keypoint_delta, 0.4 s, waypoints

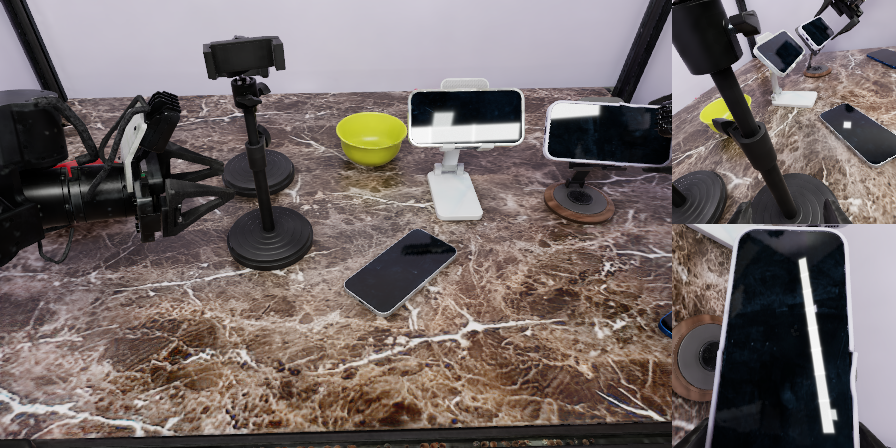R 398 310 509, -54 50 67, 8 -76 64, 76. L -138 312 428, 90 19 40, 37 18 -91, 44. Camera 435, -1 66 75, 100 1 0

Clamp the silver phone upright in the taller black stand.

R513496515491474518481485485 L476524561505471436536497437
